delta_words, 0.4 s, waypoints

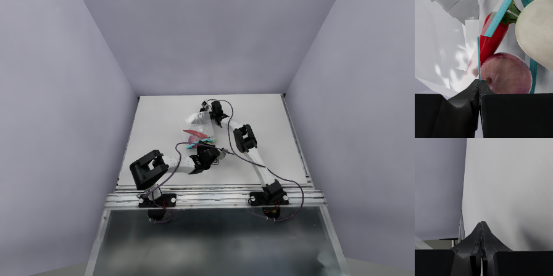R -119 909 657, -98 19 8, 20 96 18, 0. L -56 846 458, 5 41 91, -2 91 -41, 1. Camera 951, -2 87 50, 100 2 0

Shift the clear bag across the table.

R right 4 up 28 near 7 tipaway 5 ccw 2 tipleft 5 L left 3 down 3 near 7 tipaway 8 close 1
